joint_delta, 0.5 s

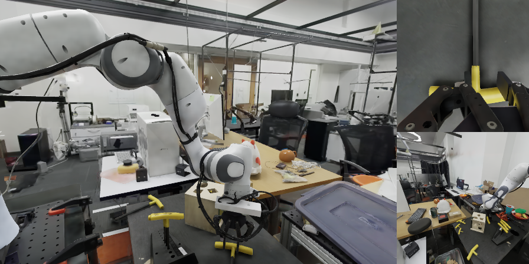R joints -9 68 -3 -82 -15 137 -40, 592 -157 29, -25 -15 -96, -64 77 4, 40. Camera 183 -544 547, 57 80 -21, 82 -58 0

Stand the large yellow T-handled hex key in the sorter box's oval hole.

R502522492516491518501501
